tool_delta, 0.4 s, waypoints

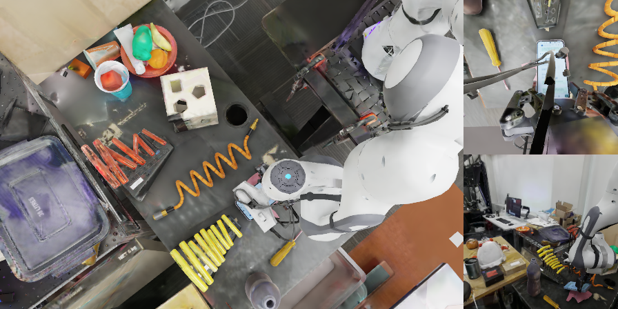R 119 1111 78, 0 100 -1, -60 0 80, 79. Camera 1186, 0 99 16, 100 0 0

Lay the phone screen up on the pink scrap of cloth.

R484504556499500500482
